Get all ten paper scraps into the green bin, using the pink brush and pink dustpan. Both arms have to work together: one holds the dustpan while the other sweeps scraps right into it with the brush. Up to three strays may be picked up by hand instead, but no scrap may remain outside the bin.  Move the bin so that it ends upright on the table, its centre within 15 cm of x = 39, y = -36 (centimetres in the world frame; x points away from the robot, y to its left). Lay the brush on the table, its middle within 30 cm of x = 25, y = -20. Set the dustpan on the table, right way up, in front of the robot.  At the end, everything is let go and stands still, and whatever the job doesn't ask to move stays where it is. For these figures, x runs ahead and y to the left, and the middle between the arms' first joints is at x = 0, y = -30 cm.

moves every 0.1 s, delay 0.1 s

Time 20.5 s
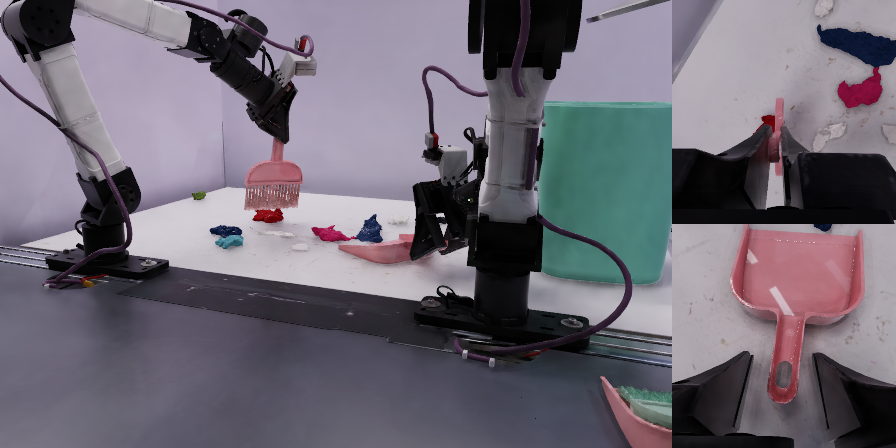C513 R539561475444550566578504563058 L479521537565557551535537414008

R503500506502502498500
R503498506502502498500
R503498506502502498500
R502499505501502498500
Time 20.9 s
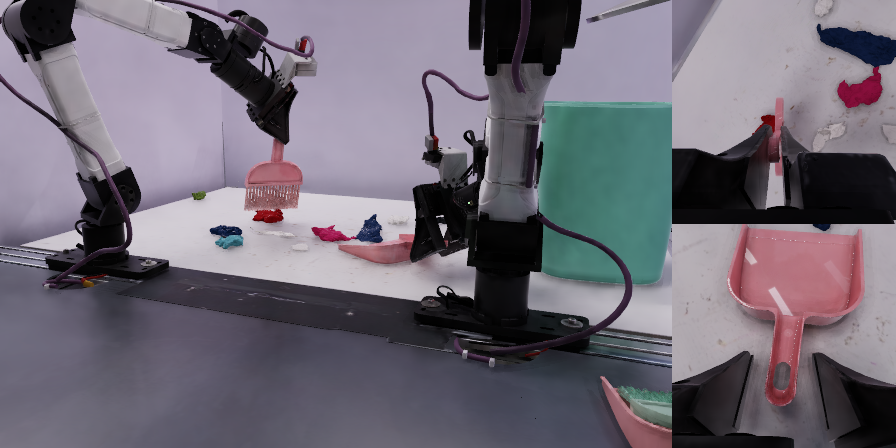C513 R539562476444550566578504563058 L479521537564558550535537414008

R502499505501502498500
R502499504
R502499503
R501500502
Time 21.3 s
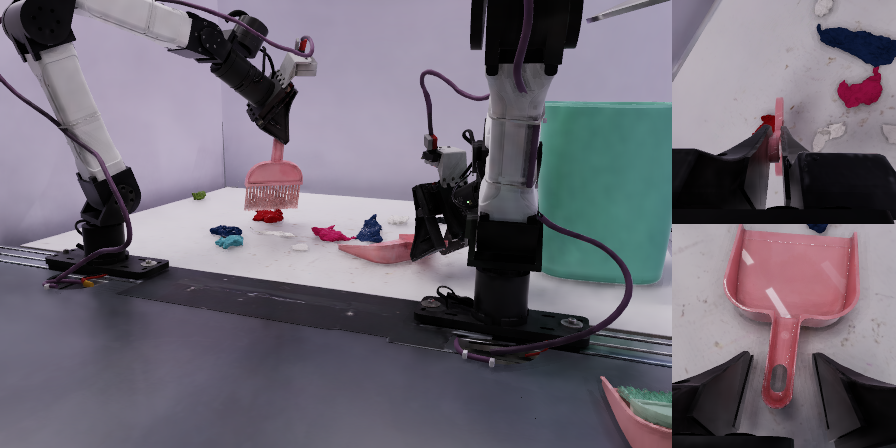C513 R539562477445550567578502562058 L479521537564558550535537414008

hold
hold
hold
hold
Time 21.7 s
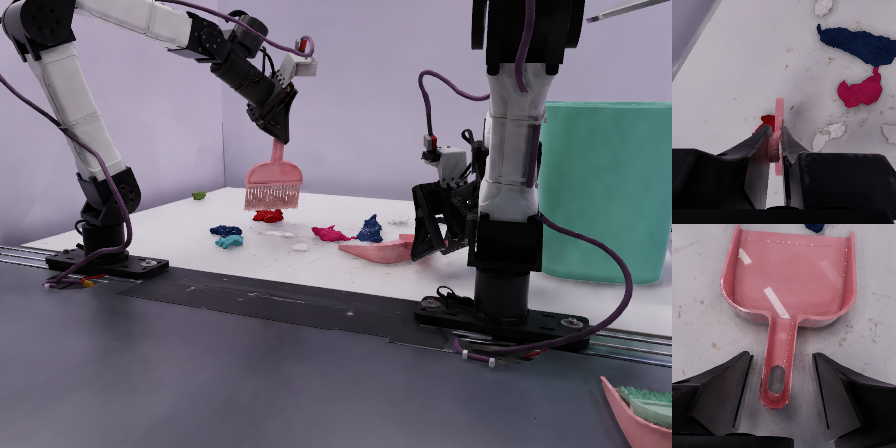C513 R539562477446550568579502561058 L479521537564558550535537414008

R500500500500500500460
R500500500500500500460
R500500499500500500460
R500500499500500500476
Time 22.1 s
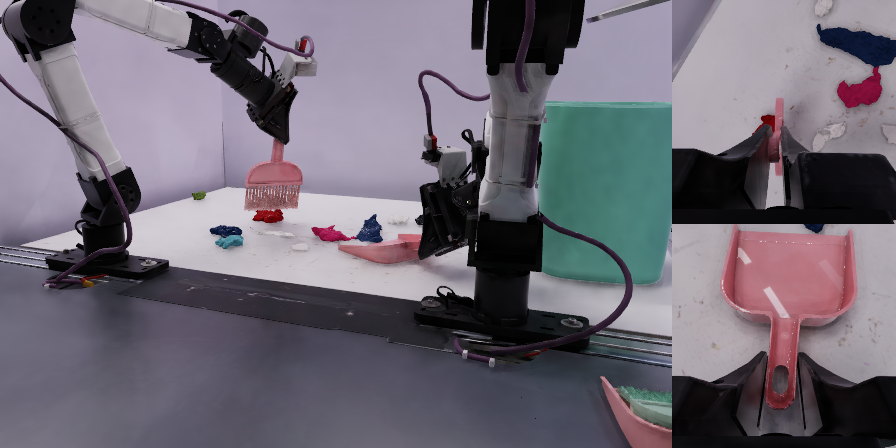C513 R539562477446550568579502561025 L479521537564558550535537414008

R500500499500500500476
R500500499500500500476
hold
R499499498
R499494498503499500490
R498490498505498499490
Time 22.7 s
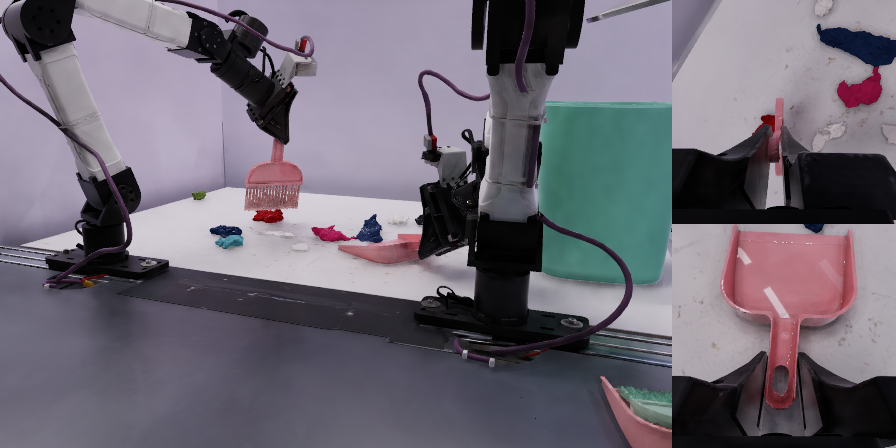C513 R539561477446550568579501561025 L479521537564558550535537414008

R498482504510494498490
R498477509513490498490
R494476509510486498490
R489472510507485499490
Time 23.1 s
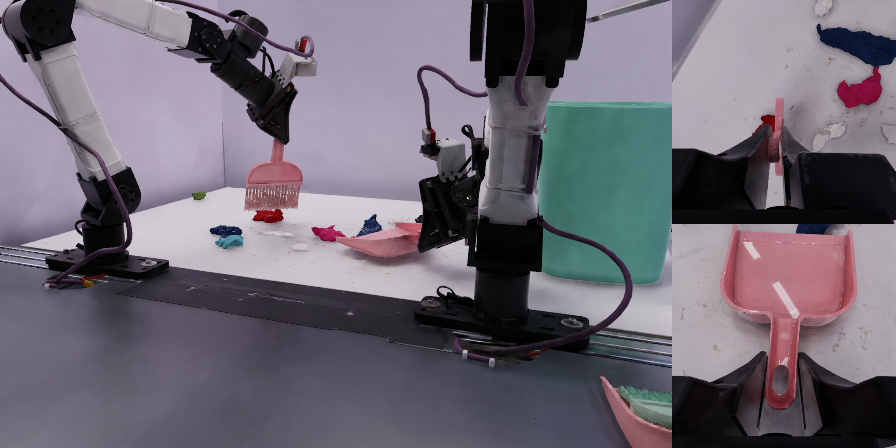C513 R539558478445546569577495564025 L479521537564558550535537414008

R481472506503485499490
R472477499498486499490
R464486484493489500490
R466490476491496499490
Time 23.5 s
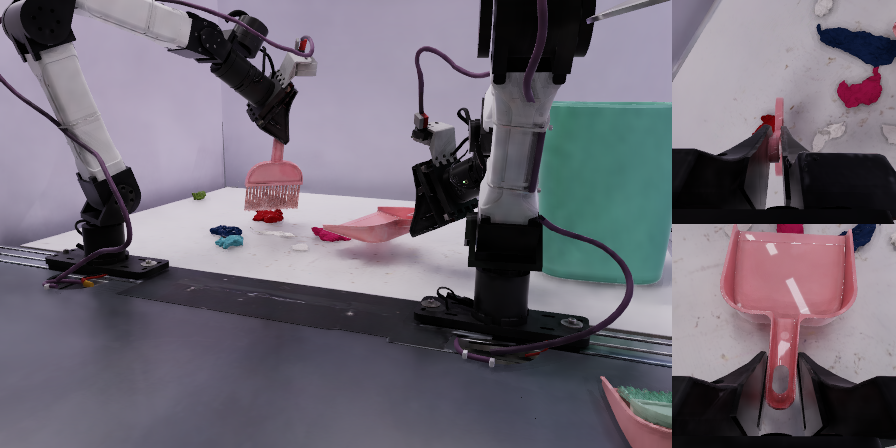C513 R534552479437546562567492574025 L479521537564558550535537414008

R476495477492502499490
R484501481492505499490
R493511488490506499490
R498519491488505499490
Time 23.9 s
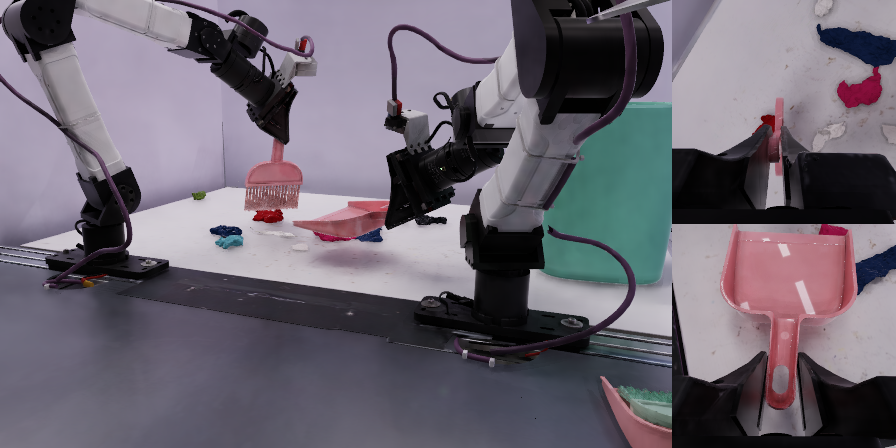C513 R524548473434548558563493577025 L479521537564558550535537414008

R501518496490504499490
R501513499493503500490
R500508499496502500490
R500503501
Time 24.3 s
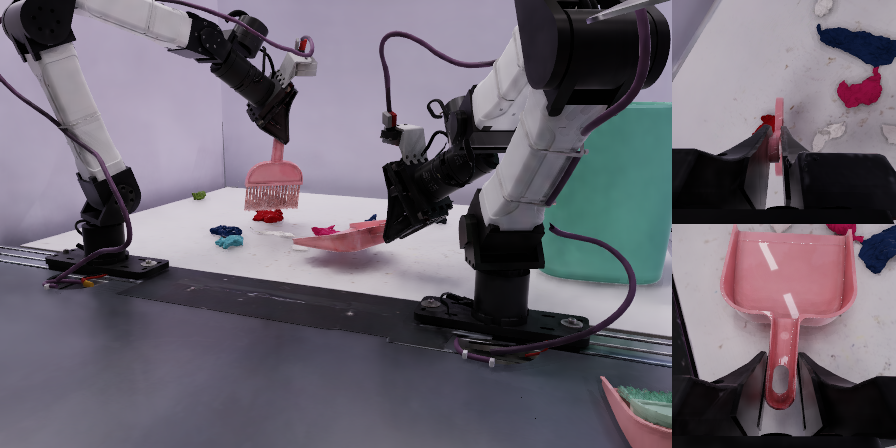C513 R524554470437555555566501575025 L479521537564558550535537414008

hold
R500498503
R500498503
R500498503
R499498503
R500498502
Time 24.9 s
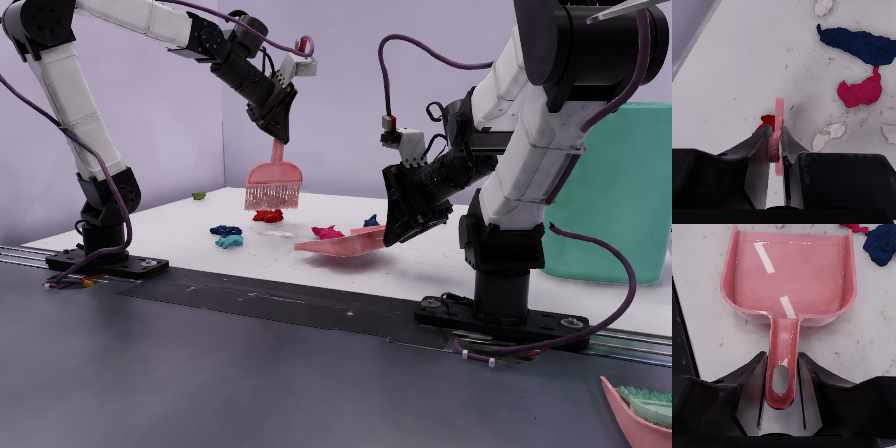C513 R524554470437556554566502575025 L479521537564558550535537414008

R499499502
R500500501
hold
hold
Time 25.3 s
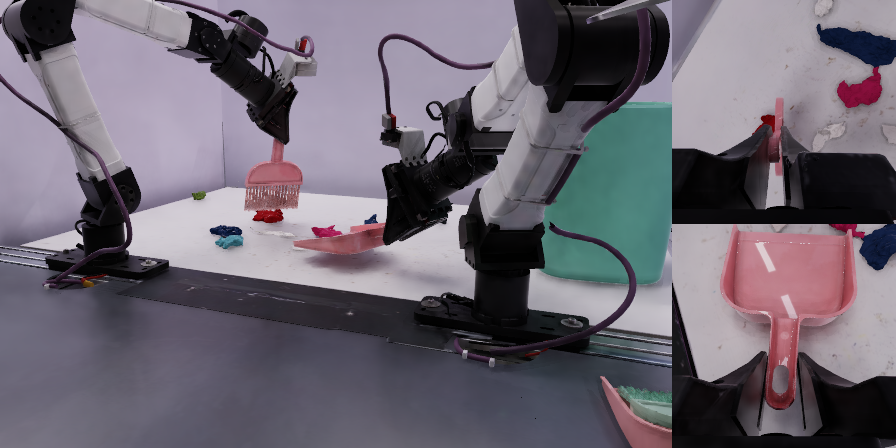C513 R524554471437555555566501575025 L479521537564558550535537414008

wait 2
R500501500
R500502501
R500505502 L500500501
R500508502 L500500502501499500494
R500511501 L501505501502495499494
R500512501500500500490 L502509501502492498494
